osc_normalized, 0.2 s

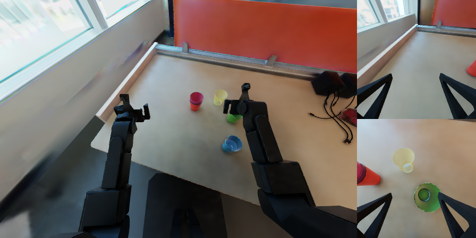R 565 -265 131, 62 -6 -78, -10 -100 0, 99. L 552 236 170, 92 2 -38, 2 -100 -1, 99. Base. Camera 217 23 612, 50 1 -86, -1 -100 -2

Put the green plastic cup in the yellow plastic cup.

[-0.039, -0.094, -0.067, 0.007, -0.007, -0.052, -1.00, 0.000, 0.000, 0.000, 0.000, 0.000, 0.000, -0.99, 0.000, 0.000, 0.000]
